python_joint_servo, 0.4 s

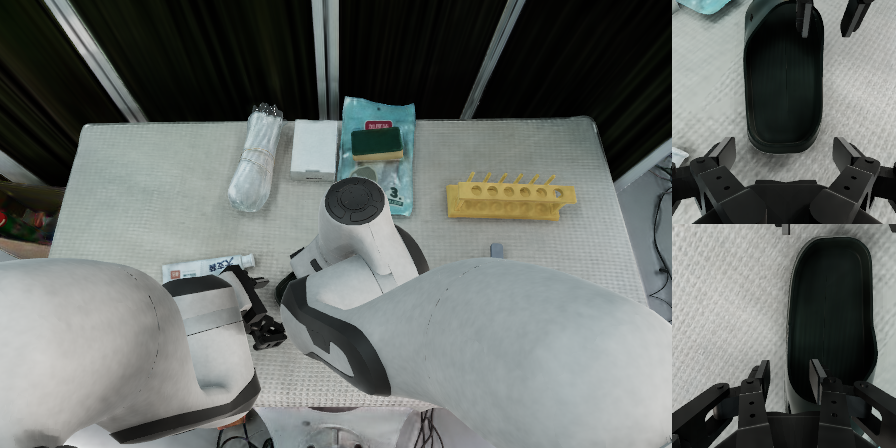R joints 40 12 -8 -142 4 153 -144, 410 -6 74, -1 0 -100, 80 60 -1, 36. L joints -34 8 20 -158 -123 149 113, 370 122 44, 37 -50 -78, -80 -60 0, 85. Camera 186 6 855, 40 1 -92, 5 -100 0
right.servo_j([0.692, 0.212, -0.141, -2.470, 0.064, 2.675, -2.508])
right.gripper.move(0.036)
left.servo_j([-0.599, 0.145, 0.349, -2.763, -2.154, 2.603, 1.971])
left.gripper.move(0.085)

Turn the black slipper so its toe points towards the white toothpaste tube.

right.servo_j([0.669, 0.312, -0.112, -2.458, 0.094, 2.766, -2.528])
left.servo_j([-0.615, 0.264, 0.325, -2.695, -2.247, 2.562, 2.016])
